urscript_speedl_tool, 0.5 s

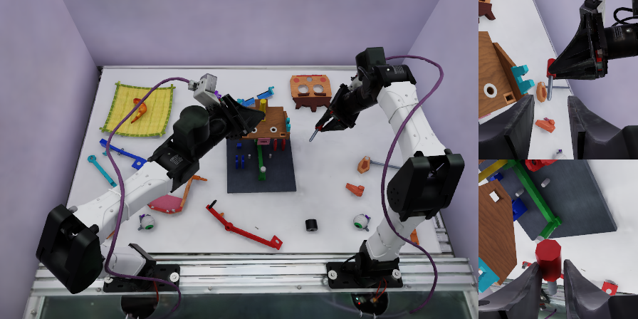R 240 754 536, -39 88 26, 76 47 -45, 16. L 46 650 489, 66 8 75, 51 -78 -36, 27. Camera 954, 1 87 49, 100 -1 0

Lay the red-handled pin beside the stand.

speedl(in_tool([0.010, -0.170, -0.170, 0.80, 0.12, 0.78]), a=5) # right
rq_move(255) # right
speedl(in_tool([-0.026, 0.070, 0.086, -0.42, 0.13, 0.65]), a=5) # left
rq_move(172) # left
